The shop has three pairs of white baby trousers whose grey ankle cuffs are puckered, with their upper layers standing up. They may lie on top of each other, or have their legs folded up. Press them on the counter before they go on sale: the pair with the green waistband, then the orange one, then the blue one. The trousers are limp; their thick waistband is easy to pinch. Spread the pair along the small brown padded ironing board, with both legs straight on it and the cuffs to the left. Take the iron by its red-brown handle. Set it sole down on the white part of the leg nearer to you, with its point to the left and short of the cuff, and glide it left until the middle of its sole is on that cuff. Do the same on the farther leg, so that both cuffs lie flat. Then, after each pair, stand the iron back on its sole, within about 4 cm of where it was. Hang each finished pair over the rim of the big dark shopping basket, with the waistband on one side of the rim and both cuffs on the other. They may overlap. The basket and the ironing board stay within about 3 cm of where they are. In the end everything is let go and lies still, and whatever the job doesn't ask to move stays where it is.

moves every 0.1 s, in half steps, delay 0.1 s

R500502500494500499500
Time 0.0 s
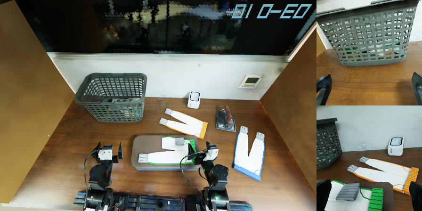C550 R547671328485507599597521513105 L429671329495506600599512504106

R500504498489502498500
R497504496477502494493
R497488492472504491493
R497476492469504487490
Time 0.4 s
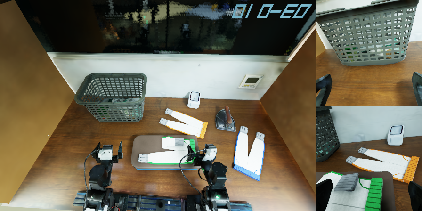C550 R547677327485521597597523510100 L429671329495506600599512504106

R501476494467506485493
R504478497465508484490
R504478497465508484493
R506480499467508483490
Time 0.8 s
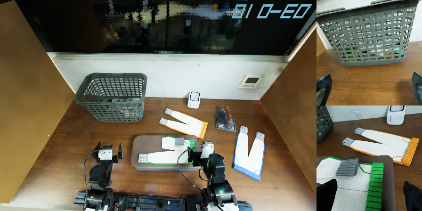C550 R545679325487547587598519504088 L429671329495506600599512504106

R506480501467510485493
R504480501465510488490
R502480502463510488493
R501480504466510490490
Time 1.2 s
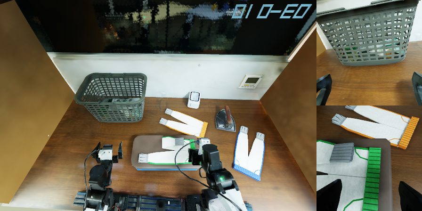C550 R545682323495572569600509498073 L429671329495506600599512504106

R499482504466510490493
R499482504468510491490
R497482505468508491493
R495480509479506494495
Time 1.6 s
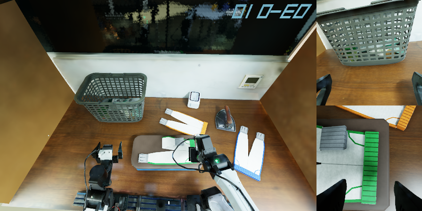C550 R545684321502587550600502494062 L429671329495506600599512504106

R496480511489506496500
R496480511
R496476513
R498476513
